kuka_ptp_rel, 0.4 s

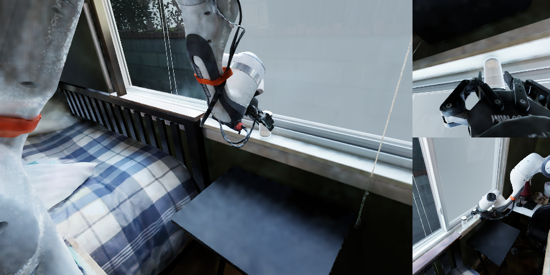R joints -5 35 9 -107 -88 161 103, 723 49 101, 57 -23 -79, 38 93 0, 57. Camera 28 -301 493, 64 59 -48, 63 -77 -11

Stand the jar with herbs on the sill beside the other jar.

PTP_REL {A1 0.33, A2 -7.02, A3 0.92, A4 -6.33, A5 2.44, A6 -1.00, A7 -1.12}
GRIP(70.0)
